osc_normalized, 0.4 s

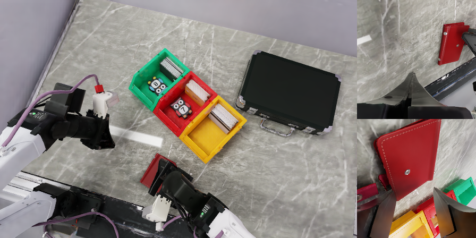R 178 41 34, 17 61 -77, 21 74 63, 58. L 205 218 88, 22 -51 -83, -20 -86 47, 0. Camera 143 -4 766, 26 7 -96, 27 -96 0

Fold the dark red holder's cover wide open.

[-0.022, 0.049, 0.083, -0.003, -0.005, 0.011, -0.41, 0.000, 0.000, 0.000, 0.000, 0.000, 0.000, 1.00]
